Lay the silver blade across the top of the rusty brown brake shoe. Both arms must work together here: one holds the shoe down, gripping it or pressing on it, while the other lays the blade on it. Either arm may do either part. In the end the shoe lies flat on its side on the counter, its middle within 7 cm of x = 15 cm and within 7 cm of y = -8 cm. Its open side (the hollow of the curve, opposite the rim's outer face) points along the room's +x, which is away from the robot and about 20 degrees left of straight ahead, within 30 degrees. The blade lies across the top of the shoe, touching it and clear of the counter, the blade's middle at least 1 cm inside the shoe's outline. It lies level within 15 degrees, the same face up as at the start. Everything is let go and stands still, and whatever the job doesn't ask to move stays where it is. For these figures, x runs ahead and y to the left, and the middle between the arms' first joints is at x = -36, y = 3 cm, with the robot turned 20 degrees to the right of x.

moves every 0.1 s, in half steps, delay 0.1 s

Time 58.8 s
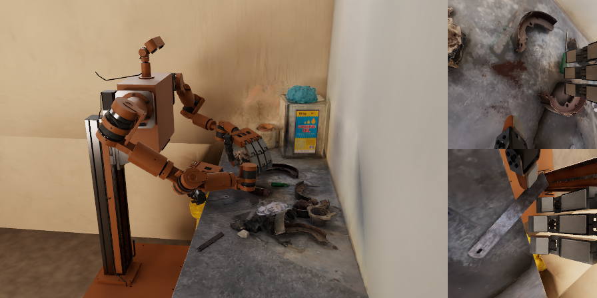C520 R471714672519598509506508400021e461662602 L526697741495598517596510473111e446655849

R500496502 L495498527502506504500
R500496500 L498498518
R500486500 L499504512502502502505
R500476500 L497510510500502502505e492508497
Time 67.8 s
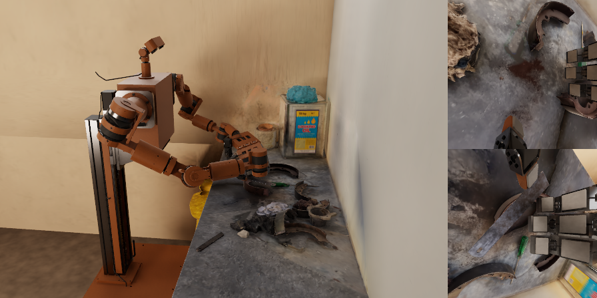C520 R530696695518598491428507431021e467655605 L524706750493598520594513469114e443657849

R506500503
R504500504500502500500
R504500502
hold
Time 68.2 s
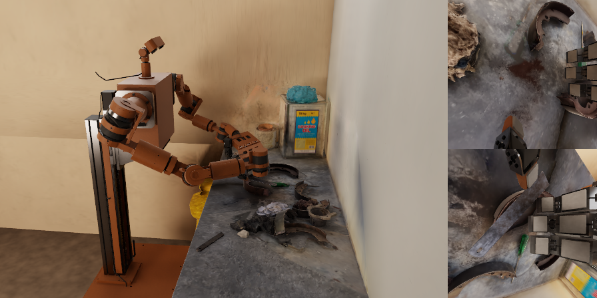C520 R531696696518598491427507432021e467654605 L524706750493598520594513469114e443657849

R502500502
R504500502
R504500502500502500500
R504500504
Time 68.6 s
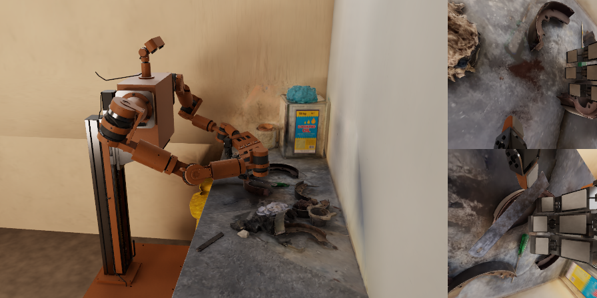C520 R532696696517598491427507432021e468653606 L524706750493598520594513469114e443657849

R504500504
R504500502
R504500502
R504500502500502500500
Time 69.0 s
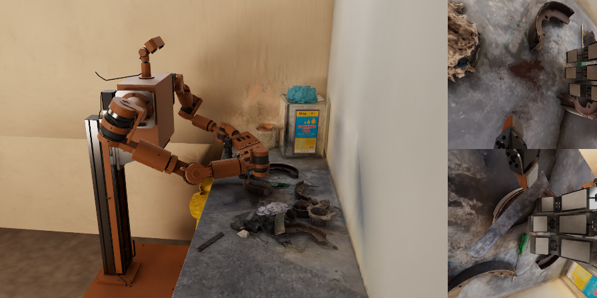C520 R533696696517598491426507433021e468653606 L524706750493598520594513469114e443657849

R504498502
hold
hold
hold
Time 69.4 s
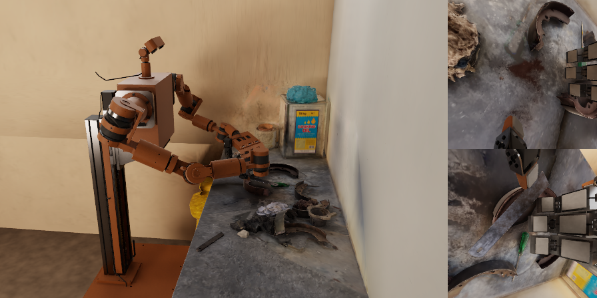C520 R533696697517598491426507433021e468653607 L524706750493598520594513469114e443657849

hold
R494506503498500502500
R487512506496498502500
R483514508494496503500
R481518508494496505500
R481518508494496503500
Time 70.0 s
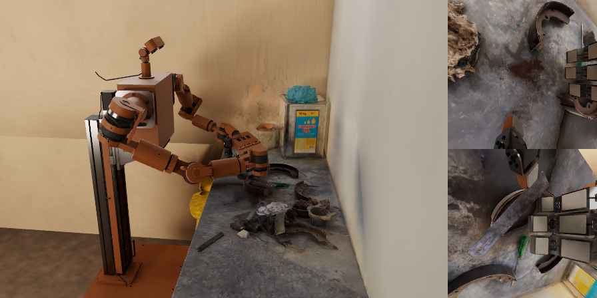C520 R531698698516598489427504432021e468653608 L524706750493598520594513469114e443657849

R485520508
R491522505496498502500
R494520503
R500518500
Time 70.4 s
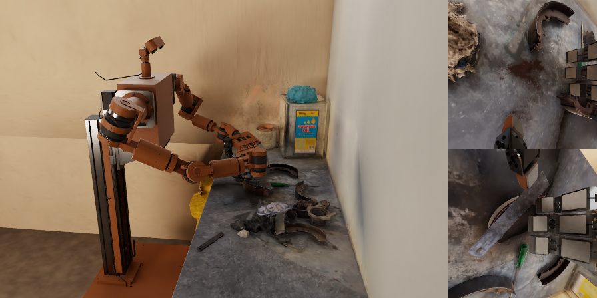C520 R528703699514598486428500431021e467653609 L524706750493598520594513469114e443657849

R500508500
R498502500
R498502498500500500509
R498502496500500500509
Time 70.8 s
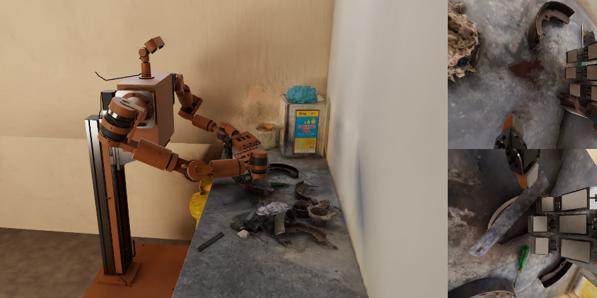C520 R528704699514598485428500431024e468652610 L524706750493598519594513469114e443657849

R496500496500500500509
R496500496500500500509
R496500496500500500506
R496500496500500500506
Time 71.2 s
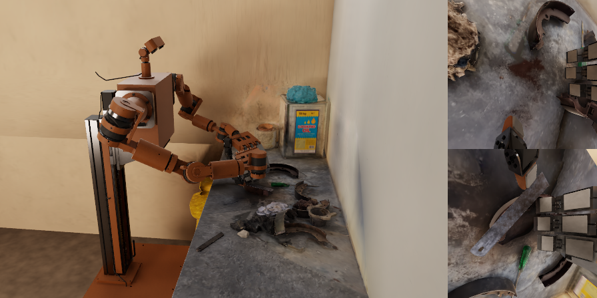C520 R528704698515598486428501431039e467653609 L524706749493598519594513469114e443657849

R498494498
R500484500
R500478498
R500474498
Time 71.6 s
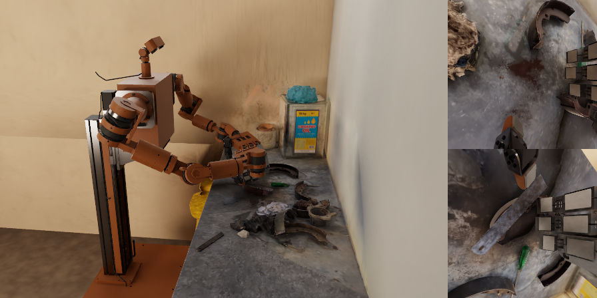C520 R527702698514598485428500430041e466654608 L524706749493598519594513469114e443657849

R500472500
R502474500
R502484500
R500484500
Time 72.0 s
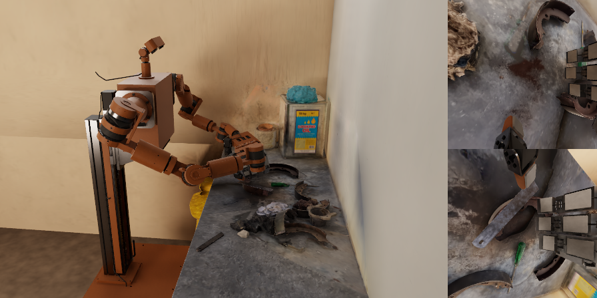C520 R526696699514598486428500430041e466655607 L524706749493598519594513469114e443657849

R500476500
R502484500
hold
hold
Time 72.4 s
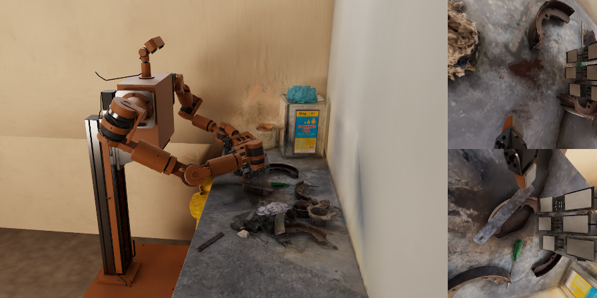C520 R526693699514598486428501430041e466655606 L524706749493598519594513469114e443657849

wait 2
R499496490 L500492500
R498490480 L500484502
R497486476 L498482502
R497486476 L498482504
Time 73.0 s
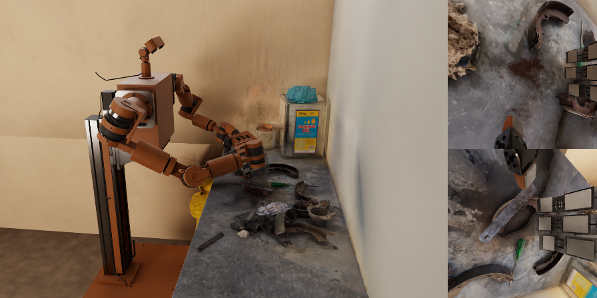C520 R526691696514598486428500431041e466655604 L524704749493598519594513469114e443656850

R497488476 L500480504
R497488476 L500480504
R498488478 L500484504
R498488478 L499482506
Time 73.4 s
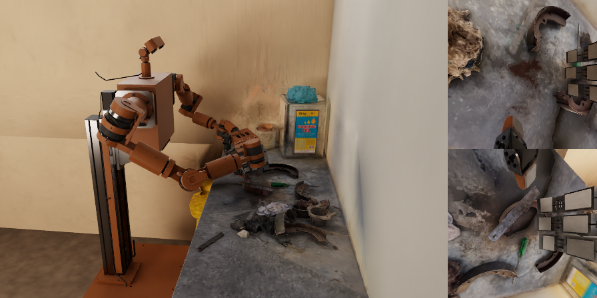C520 R526688691514598486428500431041e465657600 L523701750492598520594514469114e444653852

R497488476 L499480510
R497486476 L499480510
R497486476 L499480508
R497488476 L499478508
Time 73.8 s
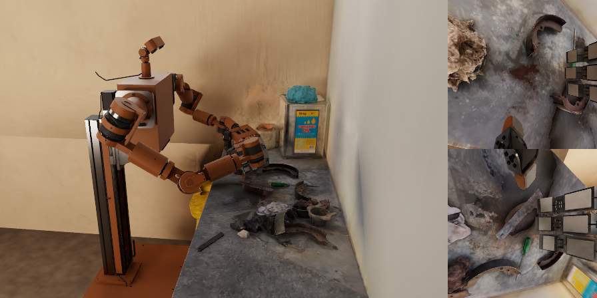C520 R525686686514598485428500431041e465658597 L524696752493598520594513469114e444650854

R497488476 L499480510e495496507
R497486476 L499482510e494498505
R497486476e493506495 L499482510
R497486476e494506497 L497484508
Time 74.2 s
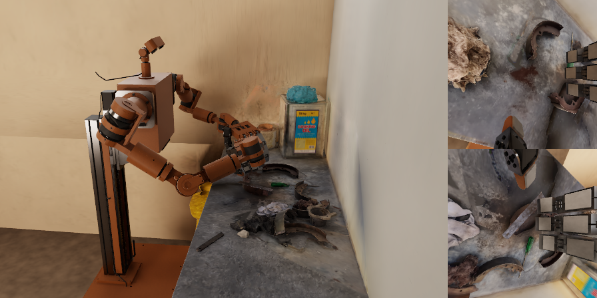C520 R525683681514598486428500431041e464659593 L523692754493598519594513469114e444648856

R497486476 L499484510
R497488476 L499484510
R497488476 L499486508
R496486478 L497486508e494500503
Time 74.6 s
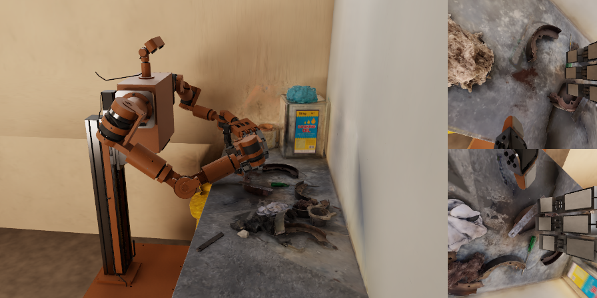C520 R524680676514598485428500431041e463659591 L523688756493598520594513469114e443646858

R498488480 L499488508e494504501
R498492486 L501492506
R499492488 L498494504
R498492486 L498494504
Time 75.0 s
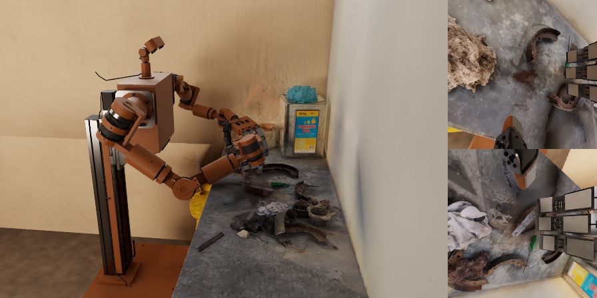C520 R523678672514598485428500431041e463659589 L523686758493598519594513470114e442645859

R498492486 L500494504
R499492488 L500494504
R499494488 L498494502e496508496
R499494490 L498496502e495510494
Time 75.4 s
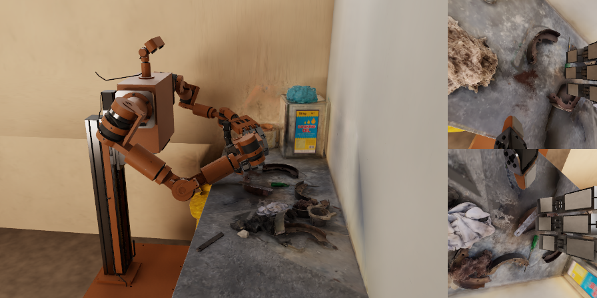C520 R523676670514598485428500431041e463659587 L523685759493598520594513470114e442645860

R497494492e497502506 L500498502
R497496492e497504506 L498498502
R499496492 L498498502
R499496492 L500498500
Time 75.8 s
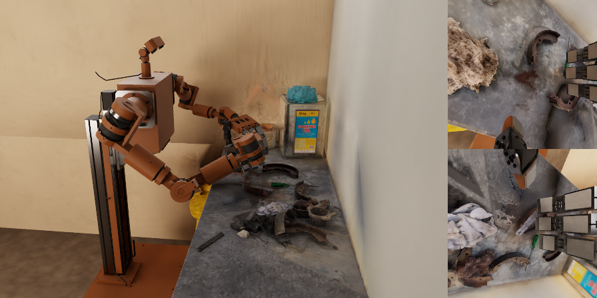C520 R523675668514598486428501431041e462660587 L523684759493598520594513470114e442645859

R499498494 L500496500
R499498494 L500496502
hold
R500498498 Le497510494
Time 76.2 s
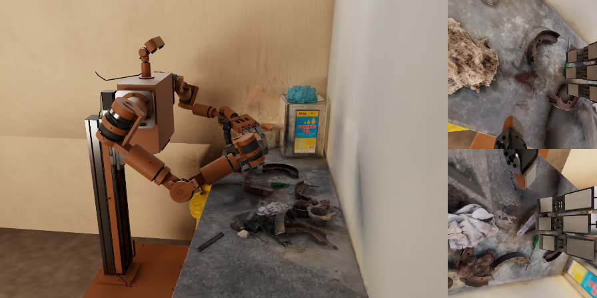C520 R523675666514598485428500431041e462660586 L523684759493598520594513469114e442645859

R500496498 Le497510494
R500496496
R500498496
R500498496
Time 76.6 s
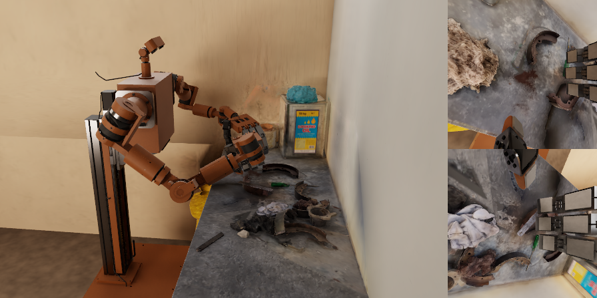C520 R522674666514598485428500431041e462660586 L523683759493598520594513469114e441646859

R500498496
R500498496
R498498496e497502508
R498498496e497502508
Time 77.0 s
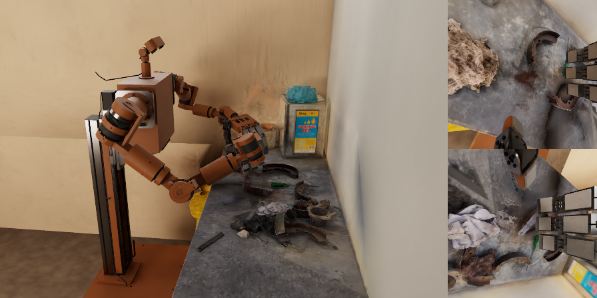C520 R523674665514598486428500431041e462660586 L523683759493598520594513469114e441646859

R500496496
R500498496
hold
hold
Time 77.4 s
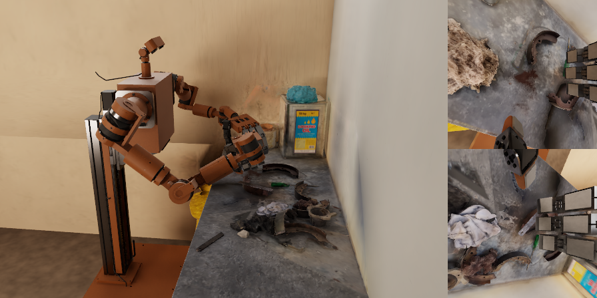C520 R522673664514598486428500431041e462660586 L523683759493598520594513469114e441646859

hold
hold
hold
hold
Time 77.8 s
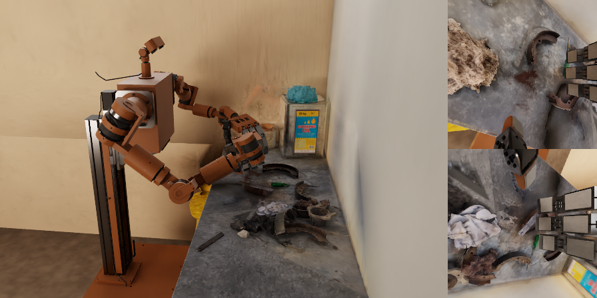C520 R522673664514598486428500431041e462660586 L523683759493598520594513469114e441646859

hold
hold
hold
hold
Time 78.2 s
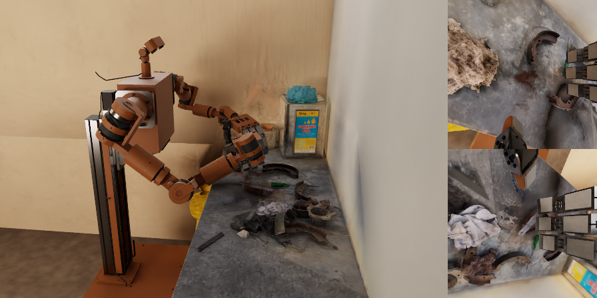C520 R522673664514598486428500431041e462660586 L523683759493598520594513469114e441646859

hold
hold
hold
hold
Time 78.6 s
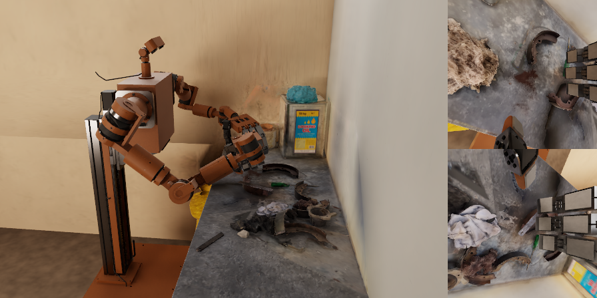C520 R522673664514598486428500431041e462660586 L523683759493598520594513469114e441646859

done
